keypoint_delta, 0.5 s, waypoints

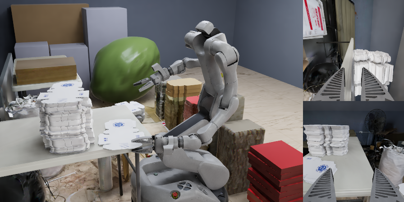R -96 646 2039, -88 36 -31, -33 0 94, 119. L -95 809 1503, -99 1 -13, -1 -100 0, 49. Camera 814, 0 34 94, 100 0 0

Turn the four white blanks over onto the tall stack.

R500500500492500521508500479 L500500500500523500500476500
